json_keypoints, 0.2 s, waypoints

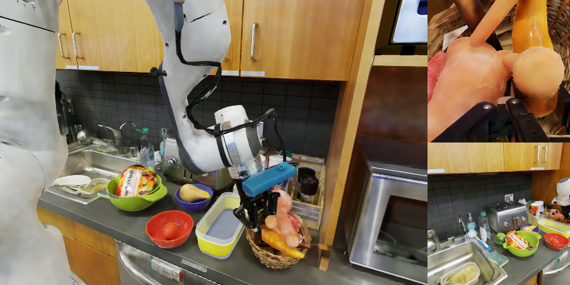R 436 -225 77, 1 -37 -93, -86 47 -19, 30. Camera -78 -382 502, 80 51 -32, 54 -84 2
{"arm": {"points": [435.0, -181.2, 188.4, 457.7, -237.0, 81.6, 414.2, -213.6, 72.0]}}

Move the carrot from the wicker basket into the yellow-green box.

{"arm": {"points": [417.7, -175.6, 224.6, 429.2, -215.2, 111.4, 413.2, -203.8, 107.6]}}
